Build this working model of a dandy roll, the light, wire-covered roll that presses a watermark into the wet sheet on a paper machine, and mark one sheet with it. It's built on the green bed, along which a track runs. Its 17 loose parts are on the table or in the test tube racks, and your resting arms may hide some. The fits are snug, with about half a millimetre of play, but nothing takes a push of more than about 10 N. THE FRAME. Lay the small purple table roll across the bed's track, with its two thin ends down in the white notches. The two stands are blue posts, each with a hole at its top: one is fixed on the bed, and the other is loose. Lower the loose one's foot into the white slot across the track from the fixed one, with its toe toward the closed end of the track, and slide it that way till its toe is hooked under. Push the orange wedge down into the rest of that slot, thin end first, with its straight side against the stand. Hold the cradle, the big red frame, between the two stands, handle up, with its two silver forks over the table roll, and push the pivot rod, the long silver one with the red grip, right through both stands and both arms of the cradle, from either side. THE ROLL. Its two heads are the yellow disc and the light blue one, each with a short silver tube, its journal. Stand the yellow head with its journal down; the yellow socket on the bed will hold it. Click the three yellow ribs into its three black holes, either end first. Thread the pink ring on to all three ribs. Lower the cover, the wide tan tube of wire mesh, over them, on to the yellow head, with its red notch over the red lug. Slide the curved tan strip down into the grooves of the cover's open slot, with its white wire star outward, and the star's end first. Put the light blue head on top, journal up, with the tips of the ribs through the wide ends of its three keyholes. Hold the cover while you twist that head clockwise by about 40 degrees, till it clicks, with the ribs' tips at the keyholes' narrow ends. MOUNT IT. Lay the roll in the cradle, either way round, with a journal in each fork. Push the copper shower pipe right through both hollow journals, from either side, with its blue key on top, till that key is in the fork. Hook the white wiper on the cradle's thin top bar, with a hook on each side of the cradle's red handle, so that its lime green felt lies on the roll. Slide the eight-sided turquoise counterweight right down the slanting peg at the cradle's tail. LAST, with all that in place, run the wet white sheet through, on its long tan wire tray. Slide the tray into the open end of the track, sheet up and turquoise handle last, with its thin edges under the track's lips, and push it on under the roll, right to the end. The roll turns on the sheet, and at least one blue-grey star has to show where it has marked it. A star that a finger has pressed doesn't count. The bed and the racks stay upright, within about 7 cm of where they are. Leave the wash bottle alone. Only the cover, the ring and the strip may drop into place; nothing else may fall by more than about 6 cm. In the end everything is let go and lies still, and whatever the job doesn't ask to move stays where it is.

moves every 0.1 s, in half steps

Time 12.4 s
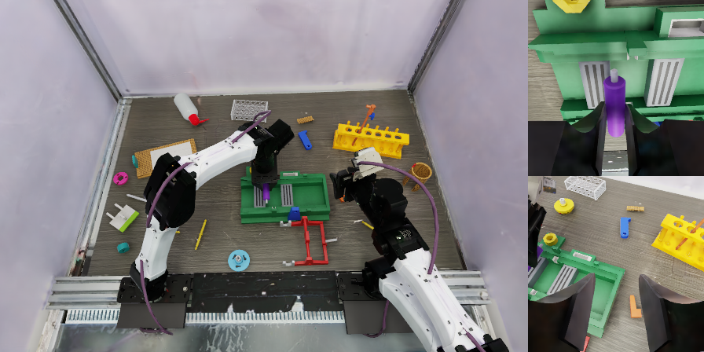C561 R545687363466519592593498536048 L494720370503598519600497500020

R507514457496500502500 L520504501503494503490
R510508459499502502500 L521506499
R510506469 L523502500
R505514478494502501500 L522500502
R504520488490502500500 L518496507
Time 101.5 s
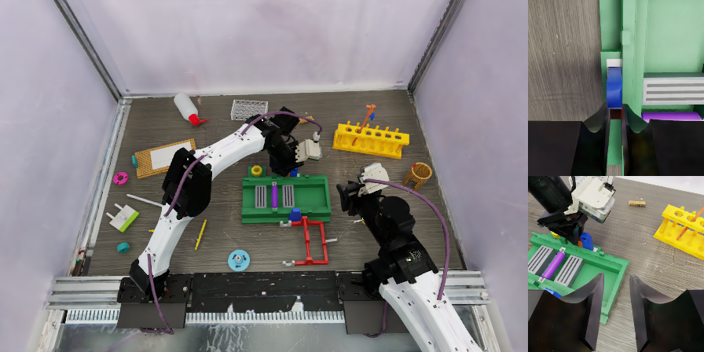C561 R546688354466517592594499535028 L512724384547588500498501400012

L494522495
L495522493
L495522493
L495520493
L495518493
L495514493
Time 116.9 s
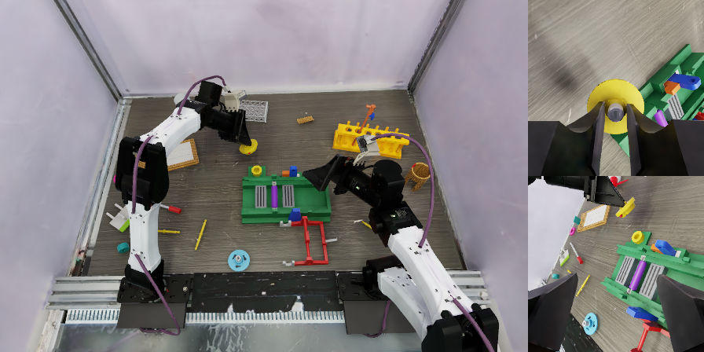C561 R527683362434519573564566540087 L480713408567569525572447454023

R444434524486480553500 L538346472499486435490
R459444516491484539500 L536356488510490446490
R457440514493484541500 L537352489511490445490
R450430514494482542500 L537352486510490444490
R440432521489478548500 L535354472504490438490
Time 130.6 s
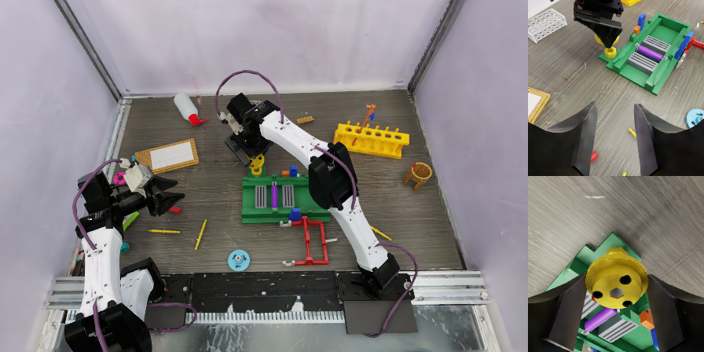C561 R484719394476594524572501569064 L437688354581518556557500418040

R513542487490500490490
R513538487490500490490
R513536487490500490490
R513534487490500490490
R513534487490500490490
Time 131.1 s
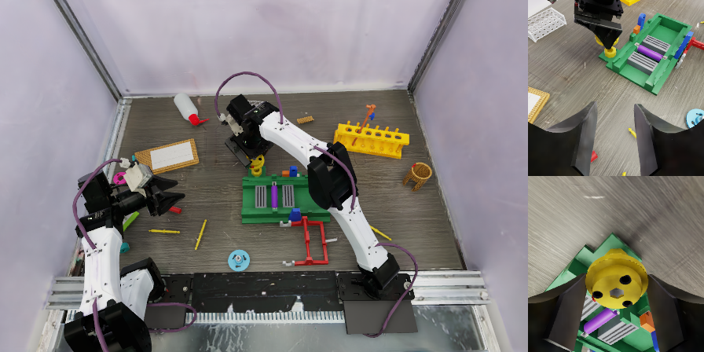C561 R484720394477594524572500569064 L437688354581518556557499418040

R513530487492500491490
R512520489493500492490
R509506492495500496490
R507498495
R503498497
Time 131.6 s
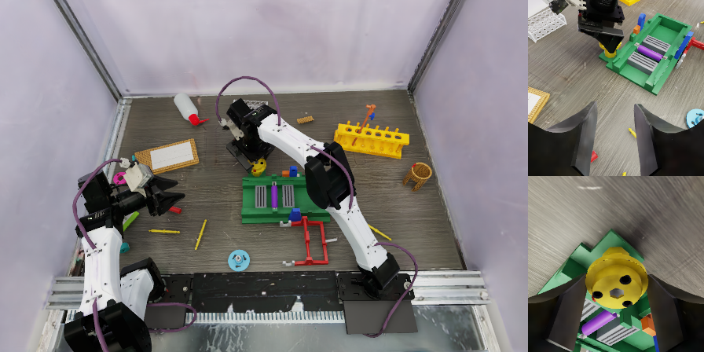C561 R485724393480596521572500569064 L437688355581518556557500418040

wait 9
R499506502
R499512502498500499490
R499516502
R497520503
R497524503497500497490
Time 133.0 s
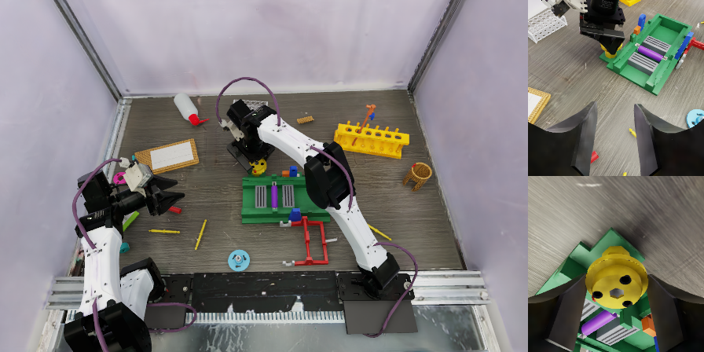C561 R486725392481596520572500569064 L437688355581518556557500418040

R495528503
R495526503
R495520503
R495520503
R495520503
R496520505
R495520503
R495520503
R495520503
R495520503
R497506503
R499490502
R496494502500502500490
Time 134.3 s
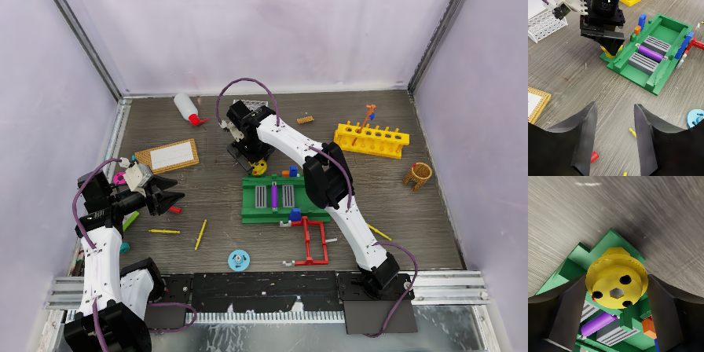C561 R486726392482597519572500569064 L437688355581518556557500418040

R493496502502502501490
R494496501
R494496501
R494496501
R494496501
R494496501
R494496501
R494496501
R494496501
R494496501
hold
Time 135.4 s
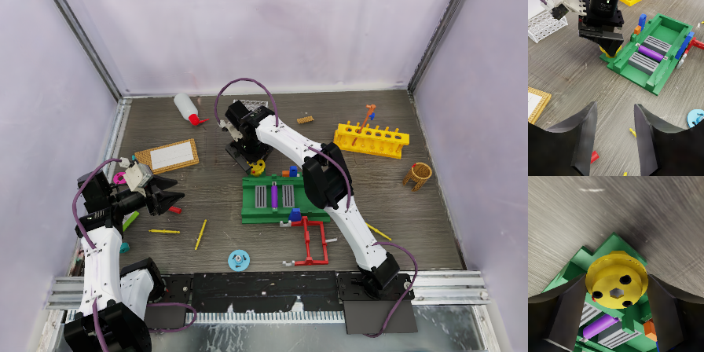C561 R484726392481596520572500569064 L437688355581518556557500418040

R504498498
R506498499
R506498499
R506498499
R506498499
R506498499
R506498499
R506498499
R506498499
R503498500
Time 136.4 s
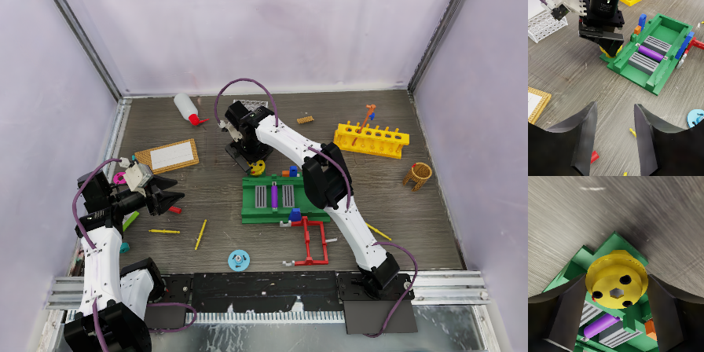C561 R484726392481596519572500569064 L437688355581518556557500418040

hold
hold
R503496503
R505496504
R503496505
R500496503
R502496504
R500496503
R500496503
R500496503
R500496503
R500496503
R500496503
R500496503
R499496502
R499496502
R497496500
R497496500
R497496500
R497496500
R499496502
hold
hold
R497496500
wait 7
R500504500
R499510502
R499512502
R500518503498502499490
R499524502
R499524502
R499524502
R499524502
R499524502
R497524500
R497524500
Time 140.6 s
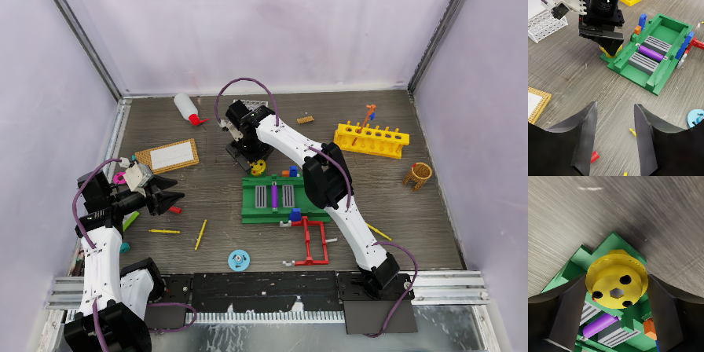C561 R485725393481596520573500569064 L437688355581518556557500418040

R500524500
R501524498
R504524495
R505522494495500496490
R505520494495500496490
R505520494495500496490
R505520494495500496490
R504506495
R501490498498500499490
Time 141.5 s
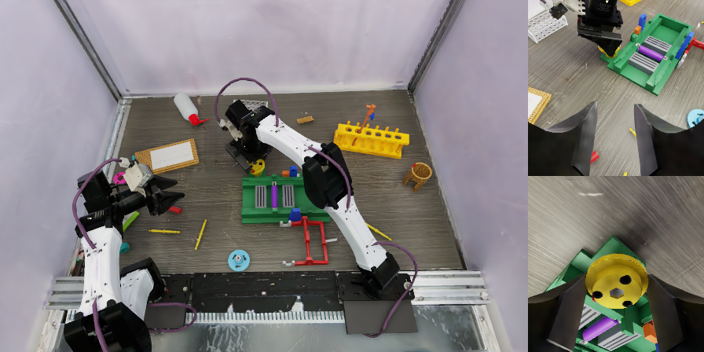C561 R484726393481596520573500569064 L437688355581518556557500418040

R507492495
R509496492
R509496492
R509496492
R509496492
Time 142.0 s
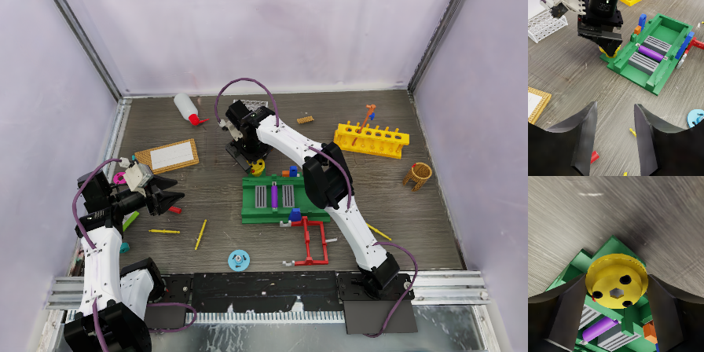C561 R484726393480596521573500569064 L437688355581518556557500418040

R509496492
R509496492
R509496492
R509496492
R509496492
R508496493
R508498493
R508498493
R508498493
R508498493
R508498493
R508498493
R508498493
R508498493
R508498493
R508498493
R508496493
R508496493
R508496493
R508496493
R508496493
R508498493
R508498493
R508498493
R508498493
R508496493
R506496492
R508496493
R508498493
R508496493
R508496493
R506496492
R508496493
R506498492
R506496492
R508504493497502497490
R506510492495502496490
R506510492495502496490
R506516492494502495490
R506522492494502495490
R506522492494502495490
R506522492494502495490
R506522492494502495490
R506522492494502495490
R506522492494502495490
R506522492494502495490
R506522492494502495490
R506522492494502495490
R506522492494502495490
R504504495497500497490
R500488500500500500490
R504480495
R508472493
R506480492
R507486495498502499490
R505490494
R504496495
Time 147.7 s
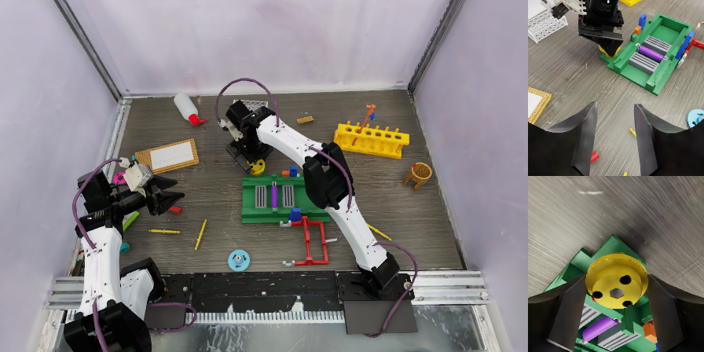C561 R484726393480596521573500569064 L437688355581518556557500418040

R503496497
R504496495
R505496494
R505496494
R505496494
R505496494
R505496494
R505496494
R503476497
R500456500500500500490
R500456500
R491458511506500505490
R490472512508500506490
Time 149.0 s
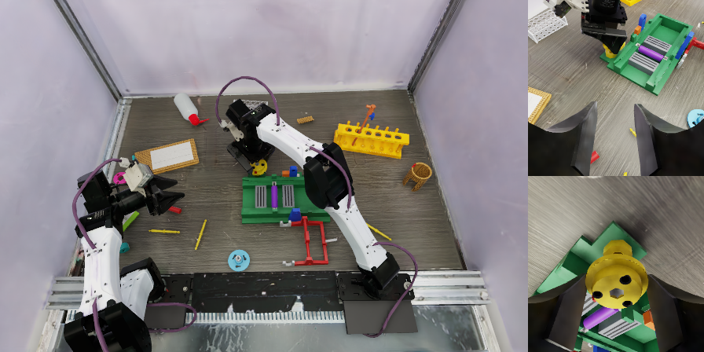C561 R486724391483597517573500569064 L437688355581518556557500418040

R491478511509502508490
R490484512509502508490
R489486514509502508490
R484478520512502510490
R484482520511502509490
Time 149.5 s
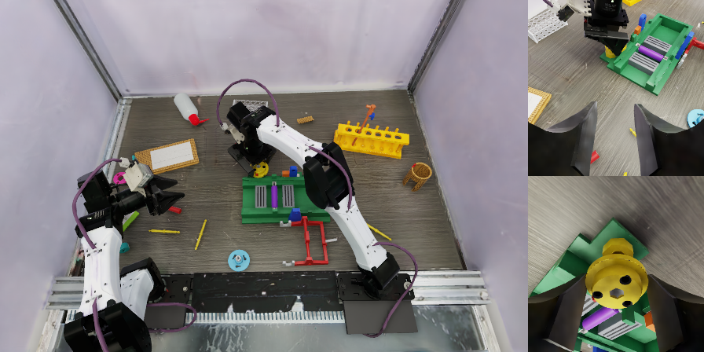C561 R487726390484597516573500569064 L437688355581518556557500418040

R484488520509502508490
R484492520509502508490
R484492520509502508490
R484492520509502508490
R484490520509502508490
R484490520509502508490
R484492520509502508490
R484492520509502508490
R489492514506500505490
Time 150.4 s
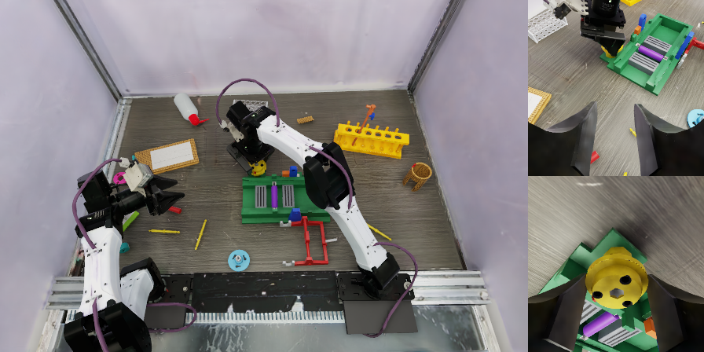C561 R485726392481596520573500568064 L437688355581518556557500418040

R496492505
R503494500
R503494497
R504494498
R504494498
R504494498
R503494497
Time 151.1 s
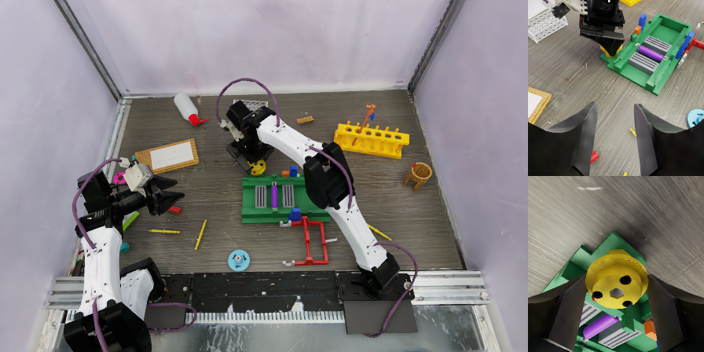C561 R485725392481596520573500568064 L437688355581518556557500418040

R501494498
R499494502
R499496502
R499496502
hold
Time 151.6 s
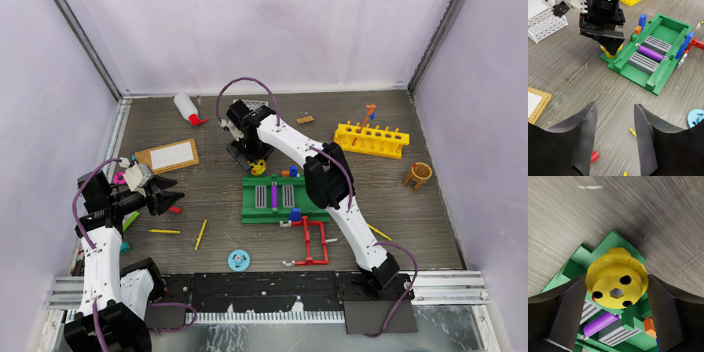C561 R485725392481596520573500568064 L437688355581518556557500418040

hold
R500506500
R500510503500500497490
R502516501
R500522500498500496490
R501528498
R500532497495500496490
R498530499
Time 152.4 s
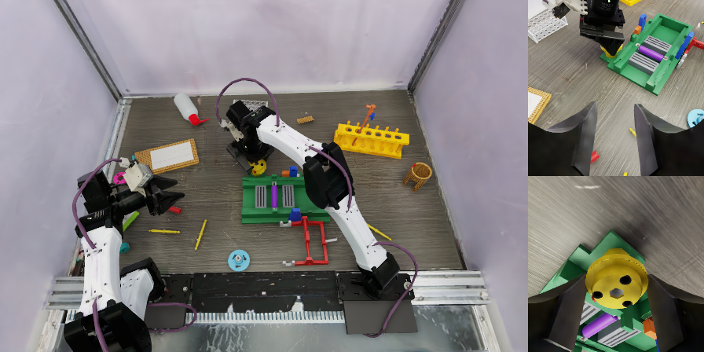C561 R485726392482596520573500568064 L437688355581518556557500418040

R497526500
R497522500
R498520499
R498520499
R498520499
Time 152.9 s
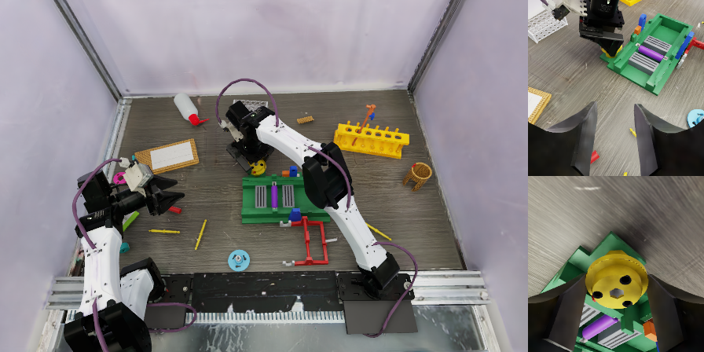C561 R485726393482596519573500568064 L437688355581518556557500418040

R498520499
R500518500
R500506500
hold
R500498500502500501516
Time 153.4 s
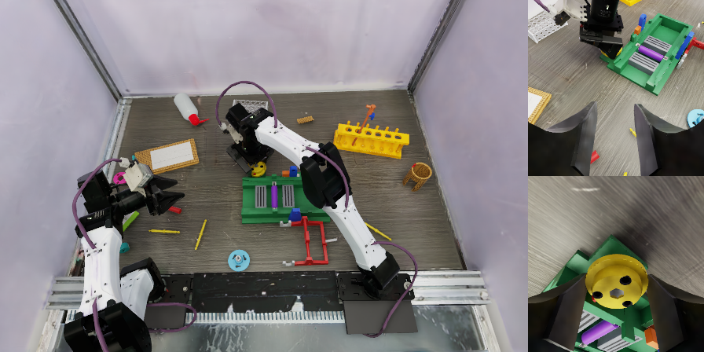C561 R485729392483597518573500568064 L437688355581518556557500418040

R500498500502500501516
R500498500502500501514
hold
R503498497
R503496497
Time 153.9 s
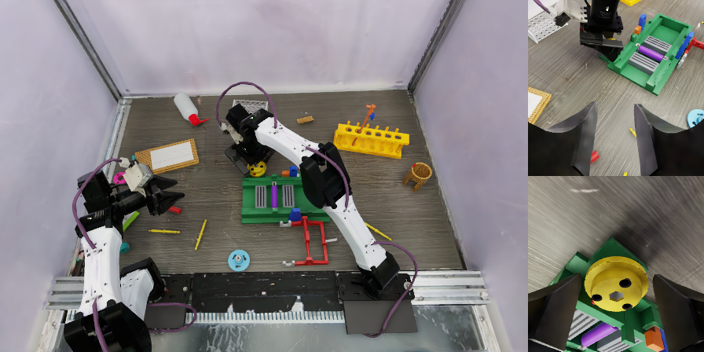C561 R485730393483597518573500568078 L437688355581518556557500418040

R501492498
R498490499
R500488500
R498488499
R500488497
R498488499
R500488500
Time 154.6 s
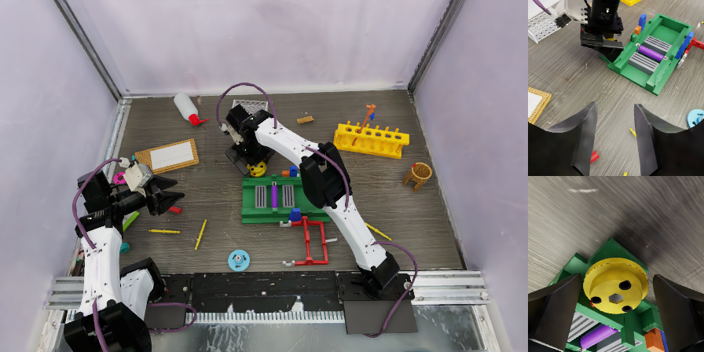C561 R485730393483597519573500568078 L437688355581518556557500418040

R500488500
R501490498
R498492499
R498494499
hold
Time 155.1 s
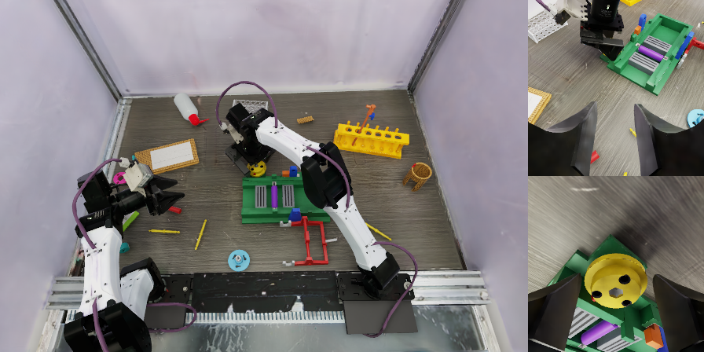C561 R485729393483597519573500568078 L437688355581518556557500418040

hold
hold
hold
R501482498 L518506522492494504491
R504462495503500503500 L536512547487488507491
R505456497 L540514556485486509493
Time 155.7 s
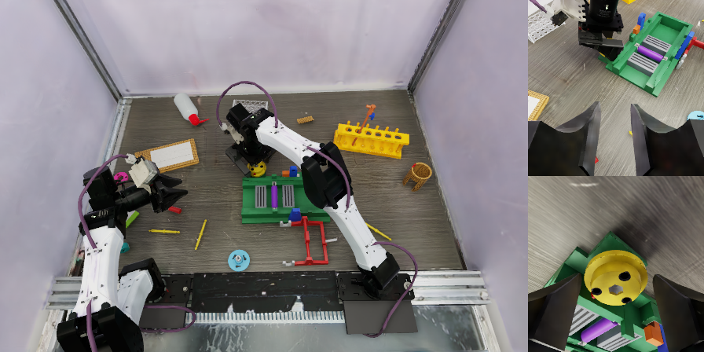C561 R486728392483597519573499568078 L442688357581522554556500417032

R513430490509502508500 L529526550480472512500
R521418484512502510500 L513534539475460515500
R519438482509502508500 L504526527481464513500
R528446484517506511500 L501524514481466513500
R538462482524508515500 L492522509481464513500
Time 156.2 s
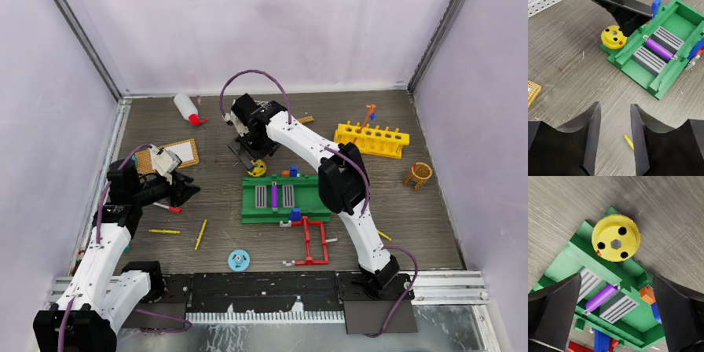C561 R490713387478594525573499568078 L447693361572536560566494425032

R554474472524510515500 L497524500480466515500
R555460480535514521500 L499526492476466517500
R547448497544516528500 L494526488475464518500
R541458500541516526500 L492520488479466516500
R542466498541516526500 L489520486479464516500
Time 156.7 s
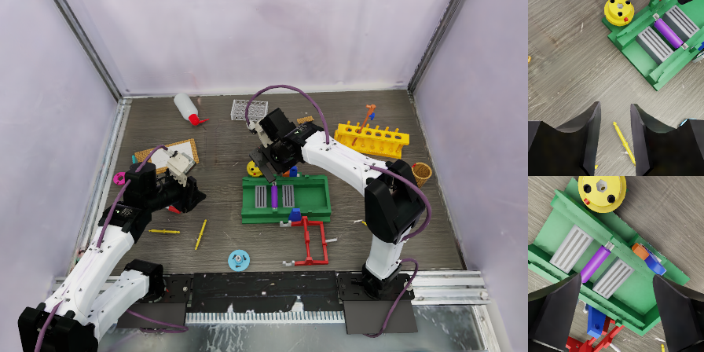C561 R504706376471587540577496563078 L449700357559552562576492435032

R544470500541516526500 L487522481478462518500
R542480498536516522500 L487518481479464516500
R547472497538516523500 L486520476479464516500
R545464498541518526500 L483526473478462518500
R544474497536516522500 L485524475479466516500
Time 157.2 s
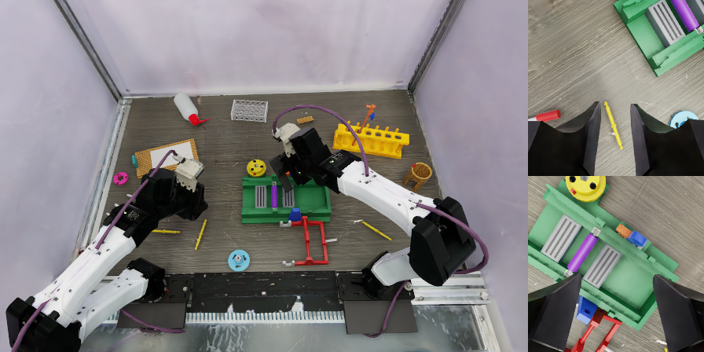C561 R516701370465573558582494557078 L450705351544566561585492447032

R549472493536516522500 L482528468478464518500
R551470495538516523500 L478530464478462518500
R548480492532516521500 L479528465482464516500
R553476489534516522500 L476534457481464518500
R553470489535516523500 L471538450479462519500
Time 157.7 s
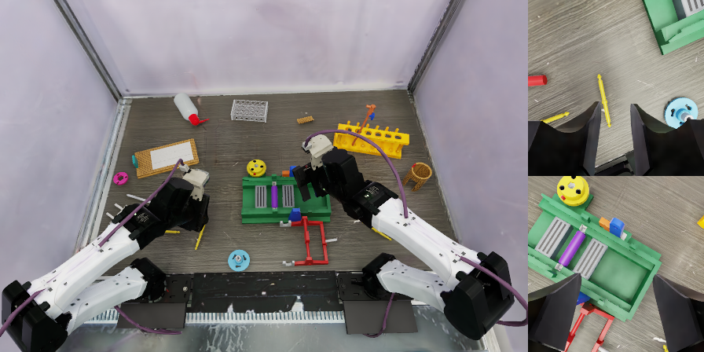C561 R527695363461554574587494550078 L449711342529578555592494460032

R549480491530514520500 L471536453481466518500
R553478486532514518500 L466538449483468517500
R547478489532514518500 L463538454487470516500
R547486487527512517500 L463538454489474514500
R532490495520508511500 L464532465493478512500
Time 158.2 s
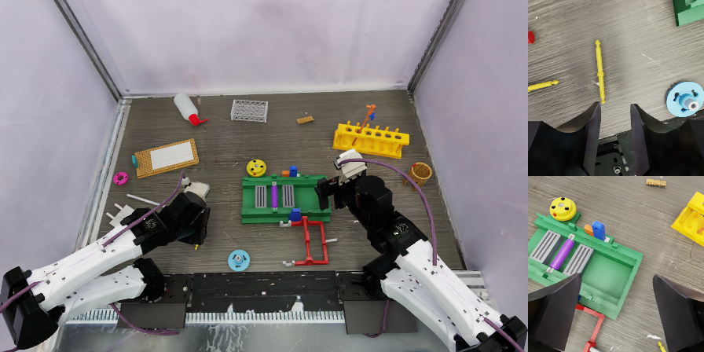C561 R539690358463532587591497540078 L446717333517586548596497472032

R524492499515506510500 L466524475497482510500
R516502500511504506500 L471518482501486508500
R515510497509502505500 L474518484501490508500
R514506496507502503500 L473518486502492510500
R510504498507500503500 L475516490502492510500
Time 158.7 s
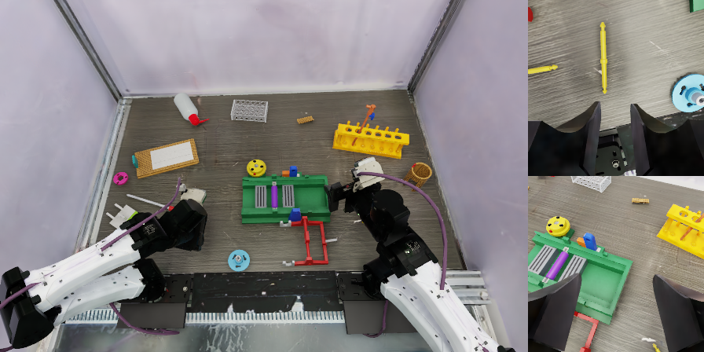C561 R544686355465520592593499536078 L444719329514587547597497476032

R508512499 L476516491504492508500
R507518498500498500500 L476514491504492508500
R507516498500498500500 L475514493504494508500
R504516498502498501500 L477512494504494508500
R499518502 L477512497504494508500
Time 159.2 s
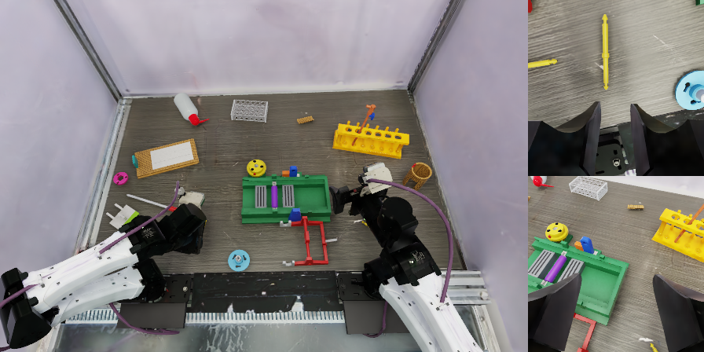C561 R547686354467515593594500534078 L443720328514587547597497477032

R495520506 L480510499504494508500
R492518509495496496500 L482510501504496508500
R492518509495496496500 L482508501504496508500
R492518509495498496500 L482508501504496508500
R492518509495498496500 L484508500502496507500
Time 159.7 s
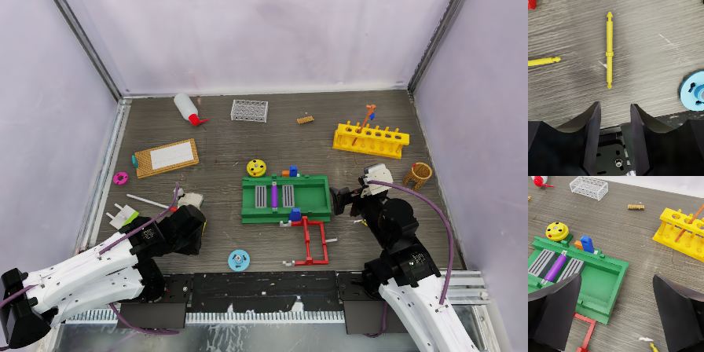C561 R547687353466515593594500534078 L442721327512587548598499478032

R495514509 L489504501502496504500
R497506507 L494502501
R498496506
R497490503
R499492502
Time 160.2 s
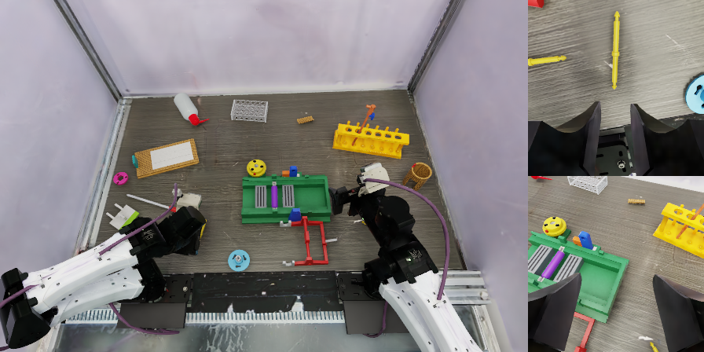C561 R547688355466518592594499535078 L441721327509587549598501480032

R500494500
hold
hold
hold
L500514503502502501500
L499526507
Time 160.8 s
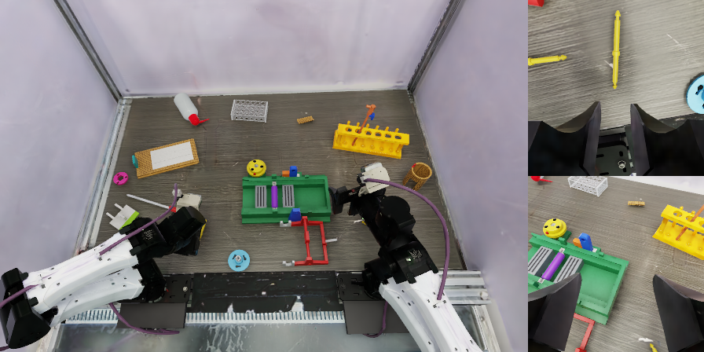C561 R546688355466517593594499535078 L440723327508587548598502480032

L498538512506504499500
L505536519508504496500
L513530526509504495500
L516522531509502492500
L519516531509502492500
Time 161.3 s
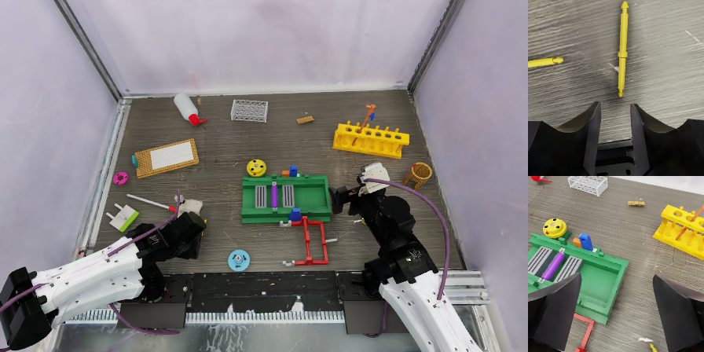C561 R546688355466517593594499535078 L439730328508587549598503479032

L517510527508502493500
L518508522505504494500
L516508521504504495500
L514512521
L513514519
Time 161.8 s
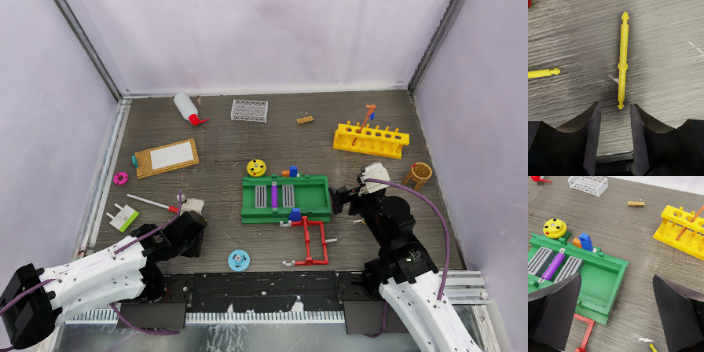C561 R547688355466517593594499535078 L439733330507586550598504479032

L515512517502504494500
L516506515502504494500
L516500513502504494500
L515498510502504494500
L514498509501502493500
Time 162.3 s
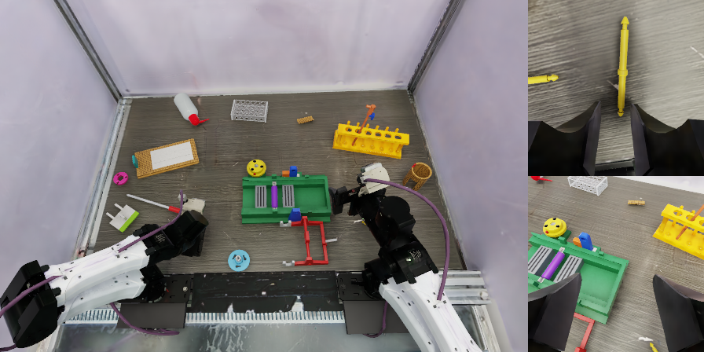C561 R547688354466517592594499535078 L440735331508586551598503479032

L512498507501502493500
L512498507499502494500
L511498506
L507500503
L506498502
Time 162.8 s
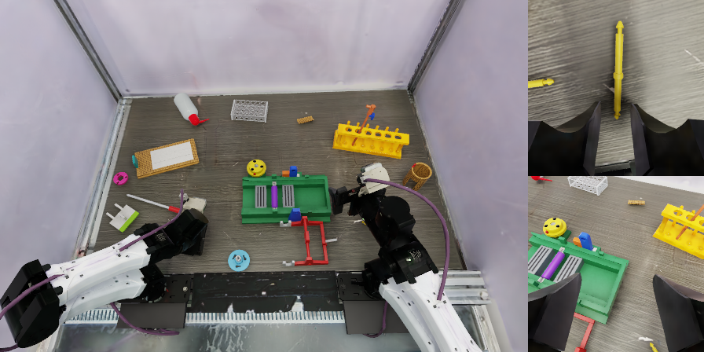C561 R547688354466517592594499535078 L441735332510586550598501478032

L503496503
hold
L499498502502500501468
L499498502502500501468
L499498502502500501480
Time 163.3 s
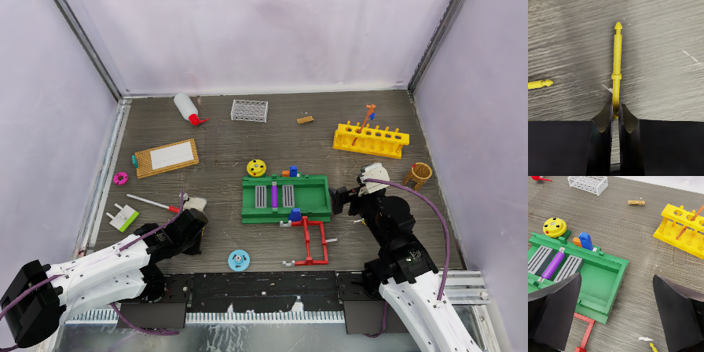C561 R547688354466517592594499535078 L441735332511586550598501478006

L499498502502500501495
L499498502502500501495
L499498502503500500495
hold
hold
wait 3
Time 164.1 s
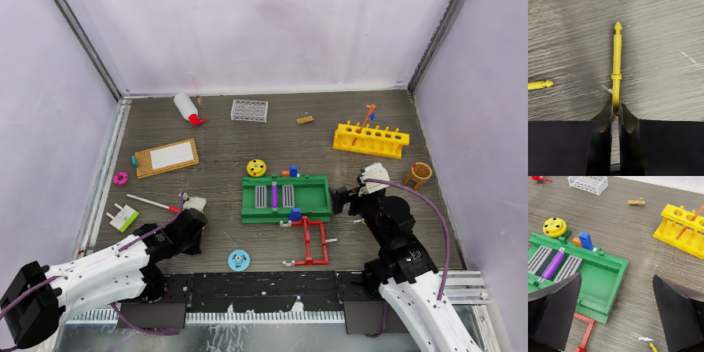C561 R547688354466517592594499535078 L441734332511585551598500478006

hold
L498478499506506499495
L498454499510514498495
L506432512499506492495
L517418527486496489495
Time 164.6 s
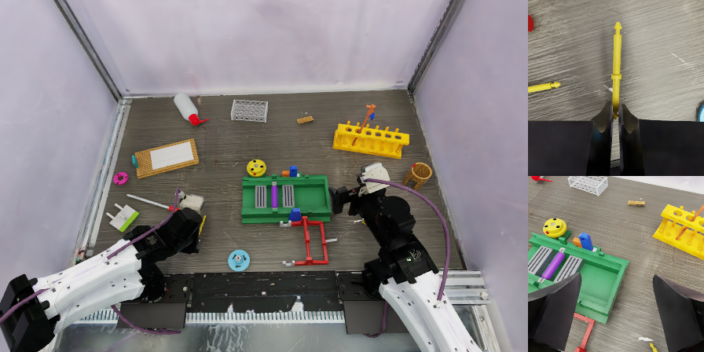C561 R547688354466517592594499535078 L442727334515582555597498476006

L528426538469486485495
L534448535458482482495
L539466529452482477495
L543466527454482471495
L549462532455478466495
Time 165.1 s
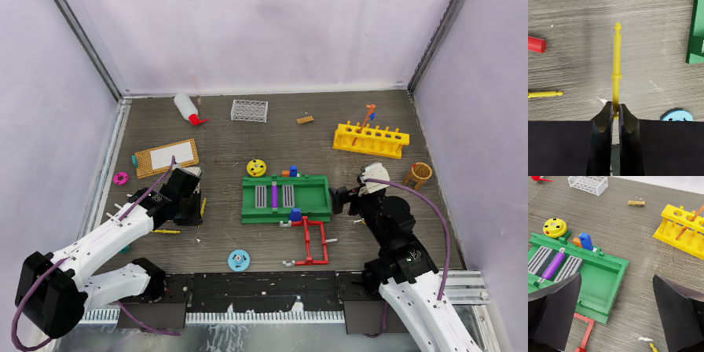C561 R547688354466517592594499535078 L445718345514590540599487493006

L552462532455476466495
L553466530452474467495
L551466529451472465495
L551468529451472465495
L550468528451470465495
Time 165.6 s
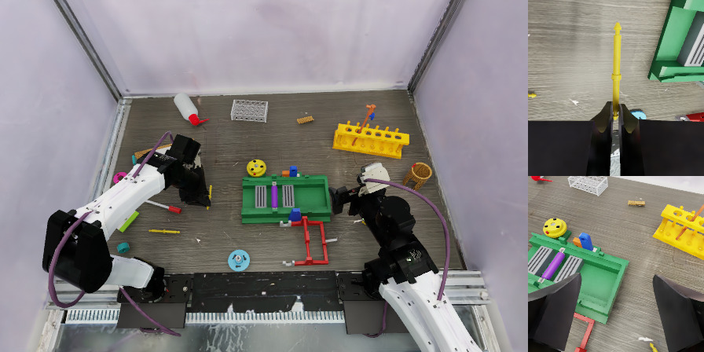C561 R547688354466517592594499535078 L452713355523595523595474515006

L551468526451470465495
L551466526449468464495
L551466526448468466495
L551466526447466464495
L551466526447466464495
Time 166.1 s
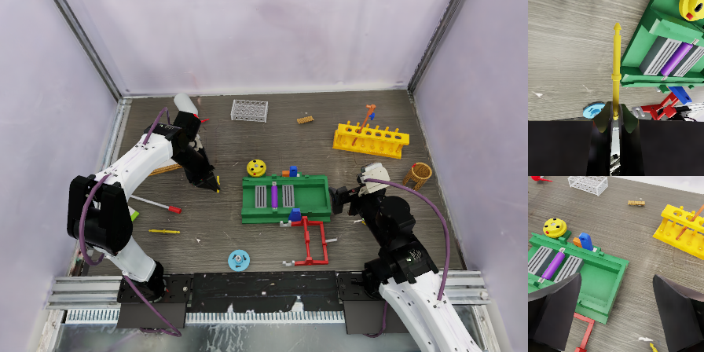C561 R547688354466517592594499535078 L459709366534594507586466538006

L550466525447466464495
L550464528447466464495
L551462529445466466495
L551462529444466465495
L551462529442464463495
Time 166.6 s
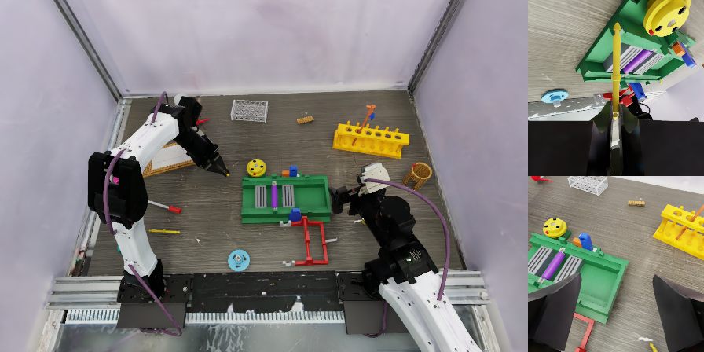C561 R547688354466517592594499535078 L465706376548588494571465561006

L548462526442464463495
L549462529442464463495
L549460532442464463495
L549460535442464463495
L549462535441462462495
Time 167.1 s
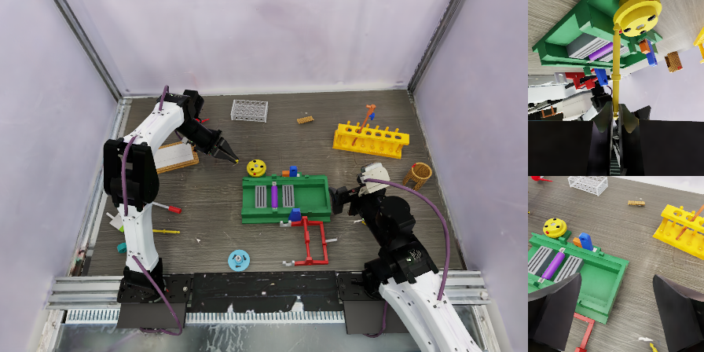C561 R547688354466517592594499535078 L472703385562577486553472580006

L548462536441462462495
L548464539439462461495
L546466542442464461495
L536468529451472468495
L531474528456474469495
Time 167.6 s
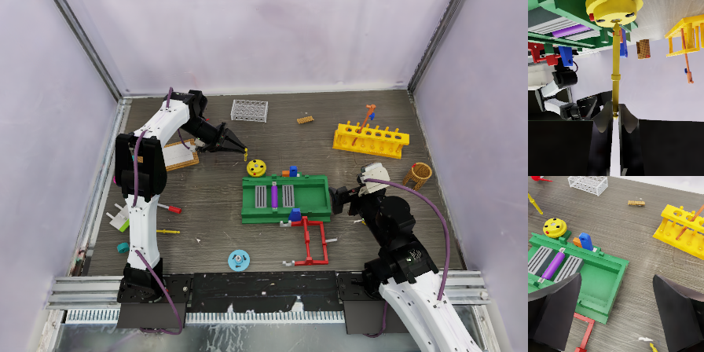C561 R547688354466517592594499535078 L478703392575564481534488593006

L529476528461476471495
L529478531464476471495
L526482529470480473495
L519486521475486477495
L516492513478490480495
